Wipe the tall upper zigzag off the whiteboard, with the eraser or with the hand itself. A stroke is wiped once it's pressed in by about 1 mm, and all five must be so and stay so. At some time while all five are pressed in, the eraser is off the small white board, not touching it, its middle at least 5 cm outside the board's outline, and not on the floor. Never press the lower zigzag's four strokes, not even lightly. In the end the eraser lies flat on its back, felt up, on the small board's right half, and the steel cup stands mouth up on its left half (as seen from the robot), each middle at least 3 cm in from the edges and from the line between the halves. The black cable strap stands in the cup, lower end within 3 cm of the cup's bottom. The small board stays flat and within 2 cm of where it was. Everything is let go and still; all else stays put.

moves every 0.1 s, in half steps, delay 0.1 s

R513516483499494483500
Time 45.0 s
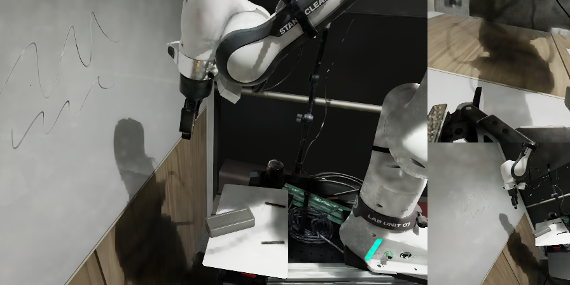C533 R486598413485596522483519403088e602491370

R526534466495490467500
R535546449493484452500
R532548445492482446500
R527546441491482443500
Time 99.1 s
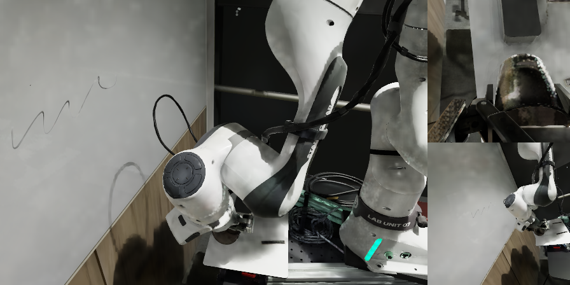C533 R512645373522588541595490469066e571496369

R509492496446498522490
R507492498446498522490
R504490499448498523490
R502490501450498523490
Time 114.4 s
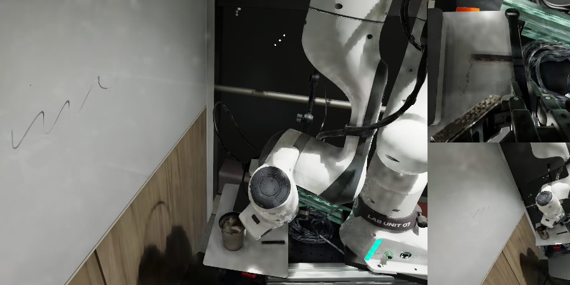C533 R549653392528578556595488470011e576494372

R500496506504502501489
R501498504502500499489
R501498502502500501489
hold
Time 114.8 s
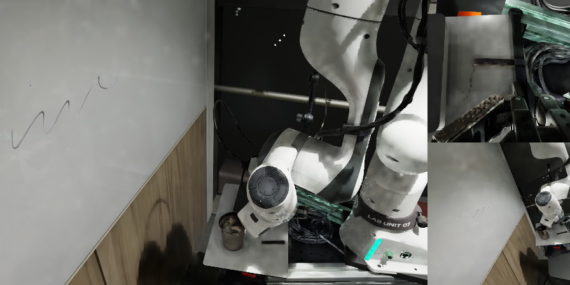C533 R549653393528577557594488469011e576494372

hold
hold
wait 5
R497472497498500501490
R493446494496500501490
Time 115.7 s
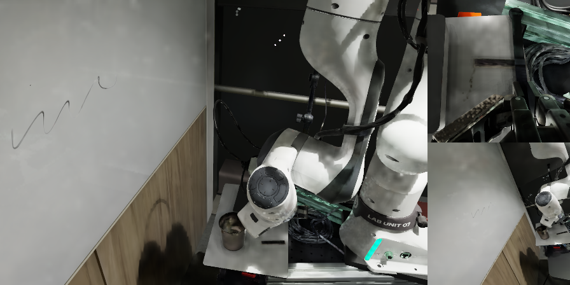C533 R549653392529577556594488468011e579494370

R482420489488498505490
R469402485485494510490
R450394478476492518490
R439390473468494524490
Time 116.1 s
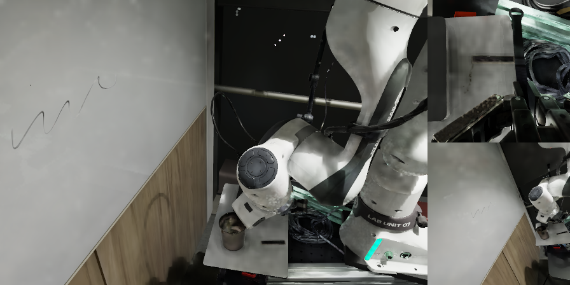C533 R547645389532581550593484466011e590492363

R431390464462496525490
R429394455456496523490
R430398447452498522490
R425398440450498522490
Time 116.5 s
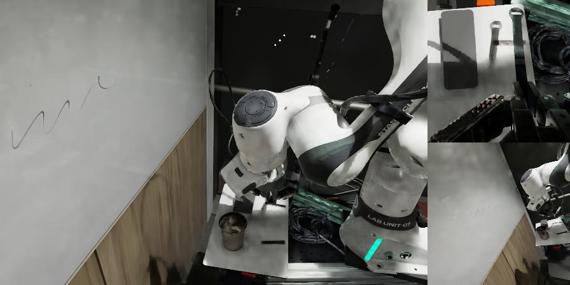C533 R535629382521593532594490468011e614494357

R425406433448498521490
R424412431449498519490
R424424429449498519490
R425434427447500519490
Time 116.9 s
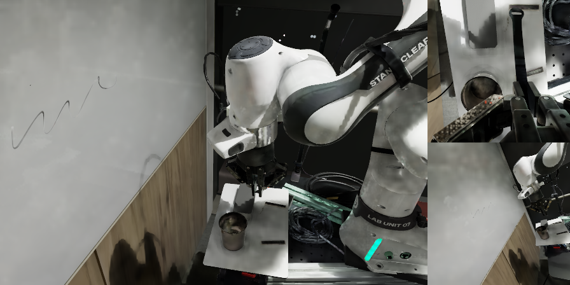C533 R524616374510599509595493469011e622495361

R423448427447500519490
R423458425447498519490
R426470432452498516490
R428478438456498515490
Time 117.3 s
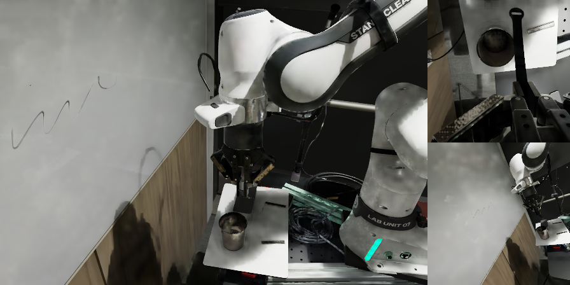C533 R515610365503599487595493469011e622494365

R436486453465498515490
R444490464473498513490
R456492478482498512490
R466492486489498509490
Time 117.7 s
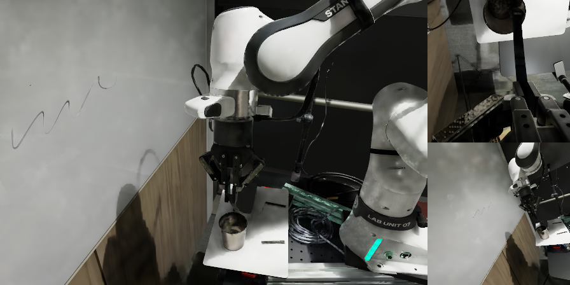C533 R509608358498596471595492469011e618493368

R474494491492498508490
R477494494493498509490
R477494494494498507490
R479494494496498507490
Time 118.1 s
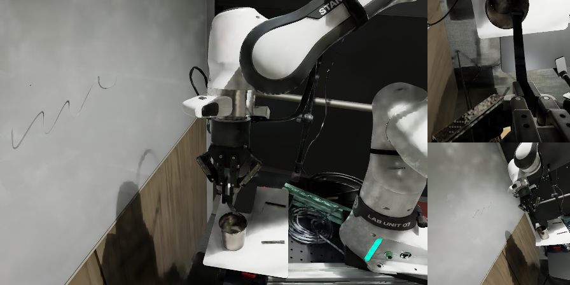C533 R508608358498595470595493470011e617493369

R483496495496498505490
R488498497
R494500498
hold
